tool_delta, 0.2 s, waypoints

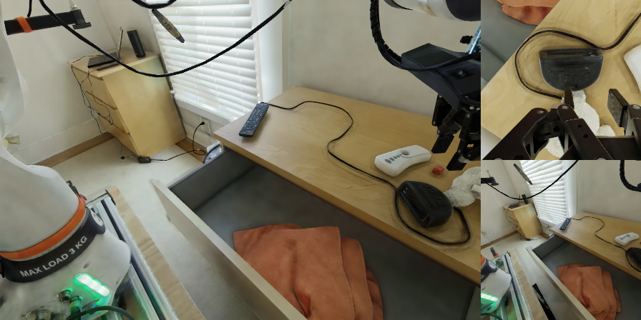R 330 291 322, 0 100 4, 5 -4 100, 38. Camera 422, -7 62 78, 99 12 0

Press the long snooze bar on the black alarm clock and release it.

R508493491504501499541
